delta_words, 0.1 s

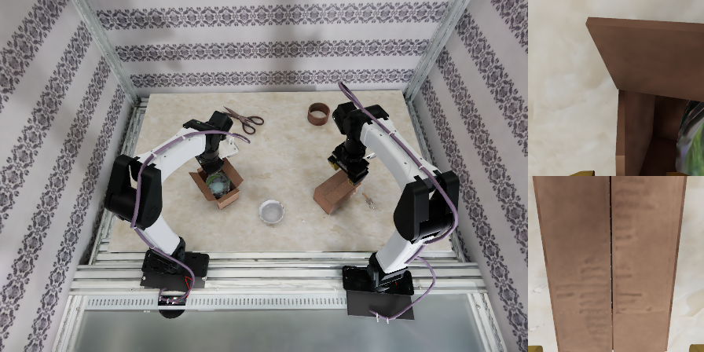R 225 771 450, 1 100 -2, 60 -2 -80, 51. L -203 823 522, -19 95 25, 56 31 -77, 24. Camera 925, -2 87 50, 100 2 0

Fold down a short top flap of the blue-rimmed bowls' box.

R right 0 tipaway 0 open 1 L right 5 up 6 near 10 tipaway 0 open 3
